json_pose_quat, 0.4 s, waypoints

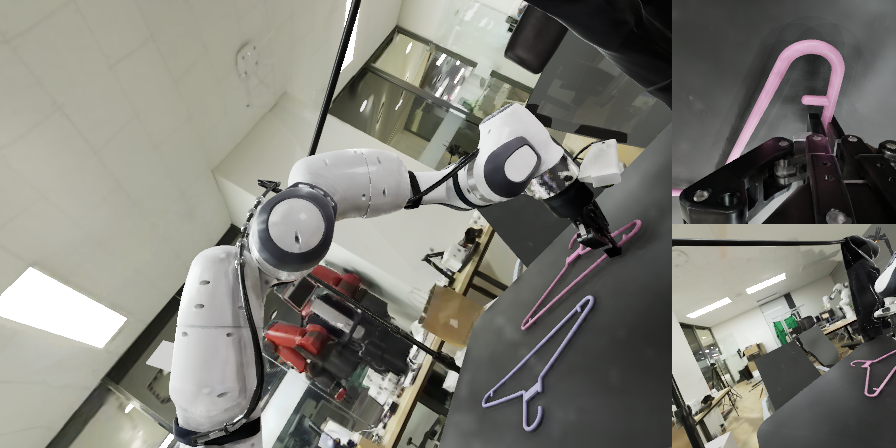R 666 -148 19, -1 38 -92, -100 0 1, 7. Camera -60 -582 365, 68 71 17, 47 -24 -85
{"arm": {"position": [0.666, -0.148, 0.019], "rotation": [0.134, -0.694, 0.693, 0.141], "gripper": 0.007}}

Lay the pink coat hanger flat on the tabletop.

{"arm": {"gripper": 0.040}}
